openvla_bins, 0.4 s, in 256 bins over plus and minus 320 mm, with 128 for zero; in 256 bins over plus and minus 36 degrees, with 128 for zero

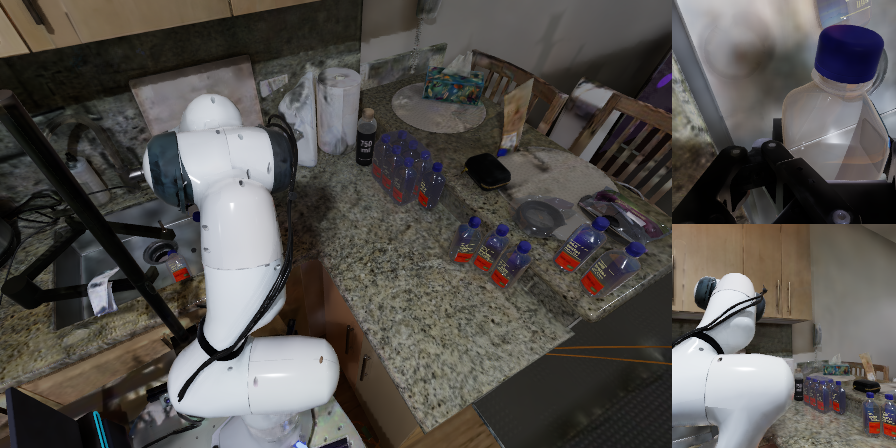R -447 -53 1125, -32 59 74, -92 0 -39, 59. Camera 897, 0 -64 -76

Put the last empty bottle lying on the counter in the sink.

84 150 120 128 81 107 55
